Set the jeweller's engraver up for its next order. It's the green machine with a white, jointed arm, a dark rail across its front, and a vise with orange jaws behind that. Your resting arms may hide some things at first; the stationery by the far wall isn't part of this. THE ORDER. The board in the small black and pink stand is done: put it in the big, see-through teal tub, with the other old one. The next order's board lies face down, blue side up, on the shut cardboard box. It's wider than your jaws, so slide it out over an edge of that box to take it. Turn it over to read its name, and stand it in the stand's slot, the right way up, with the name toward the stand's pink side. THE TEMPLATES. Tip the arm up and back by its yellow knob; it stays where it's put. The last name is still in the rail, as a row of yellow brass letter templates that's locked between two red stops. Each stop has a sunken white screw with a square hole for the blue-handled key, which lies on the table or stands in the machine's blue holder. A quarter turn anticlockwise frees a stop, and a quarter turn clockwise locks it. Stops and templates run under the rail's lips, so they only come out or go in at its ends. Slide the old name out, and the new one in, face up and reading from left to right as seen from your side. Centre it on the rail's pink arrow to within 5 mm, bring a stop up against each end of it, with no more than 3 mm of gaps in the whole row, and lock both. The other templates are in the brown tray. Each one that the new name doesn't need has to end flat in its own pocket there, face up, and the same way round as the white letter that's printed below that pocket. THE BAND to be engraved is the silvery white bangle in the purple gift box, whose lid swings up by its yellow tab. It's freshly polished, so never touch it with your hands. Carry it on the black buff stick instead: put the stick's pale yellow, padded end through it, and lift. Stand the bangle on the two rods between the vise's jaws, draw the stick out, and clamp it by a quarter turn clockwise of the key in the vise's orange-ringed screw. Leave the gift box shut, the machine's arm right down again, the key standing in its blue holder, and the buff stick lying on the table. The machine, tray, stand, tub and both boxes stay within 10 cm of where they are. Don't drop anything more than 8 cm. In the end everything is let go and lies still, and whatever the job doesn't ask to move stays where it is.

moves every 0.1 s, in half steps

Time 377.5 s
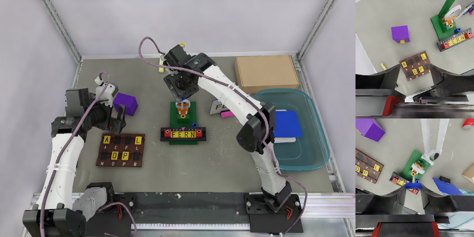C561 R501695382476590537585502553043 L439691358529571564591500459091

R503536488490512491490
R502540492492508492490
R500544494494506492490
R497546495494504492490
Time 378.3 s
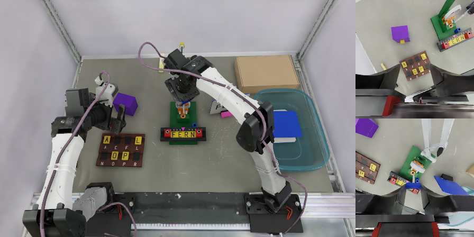C561 R502700381479592534586501550043 L439691358529571564591500459091

R494518500
R494516500
R494518499
R494516499
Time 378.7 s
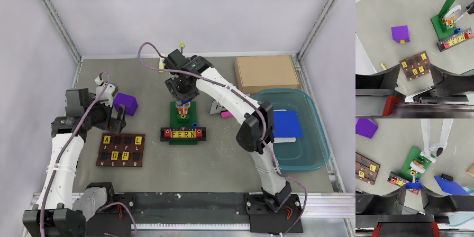C561 R502700381480592535587501549043 L439691358529571564591500459091

R494516499
R496516499
R498514501
R500510502
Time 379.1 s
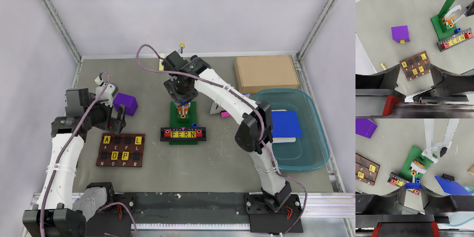C561 R501702381481592534587500549043 L439691358529571564591500459091

R500504502
hold
R500494500
R500492500
R500494500
R500494500
R500494500
R500494500
R500494500
R500494500
R500496502
R498496501
R498498501
R495500503
R495500503
R495500503
R495500503
R495500503
R496502501
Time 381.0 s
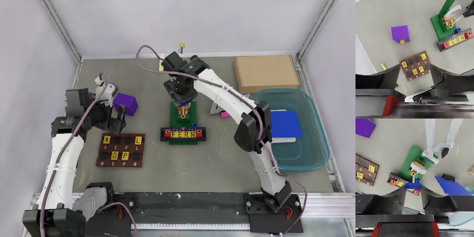C561 R501703381481592534587500549043 L439691358529571564591500459091

R496502501
R498504501
R498504501
R498504501
R498504501
R498504501
R498504501
hold
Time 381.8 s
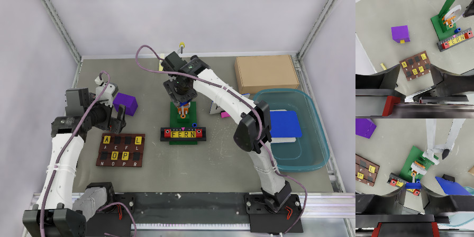C561 R501703381481592534587500549043 L439691358529571564591500459091

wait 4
R500500500
R500502498
R500506498
R500508498
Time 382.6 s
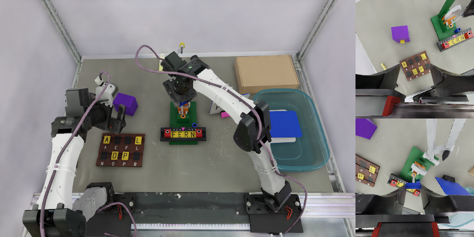C561 R500703382480592535587500549043 L439691358529571564591500459091

R502512499497500497490
R505516495
R505518495495500495490
R506520493495500495490
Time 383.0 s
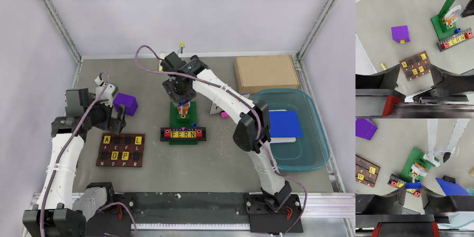C561 R500704382481592535587500549043 L439691358529571564591500459091

R506520493495500495490
R506522493495500495490
R506524493493500494490
R507526496493500494490
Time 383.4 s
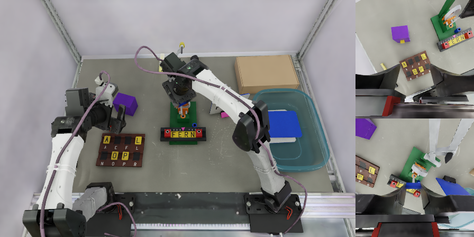C561 R500705382481592534587500549043 L439691358529571564591500459091

R507524496493500494490
R508520494495500495490
R508520494495500495490
R508520494495500495490
R508520494495500495490
R508520494495500495490
R508520494495500495490
R507520496495500495490
R508520494495500495490
R507520496495500495490
R507518496495500497490
R507518496495500495490
R507518496495500495490
R507520496495500495490
R508514494495500497490
R508510492
R511500490498500500490
R514490487500500500490
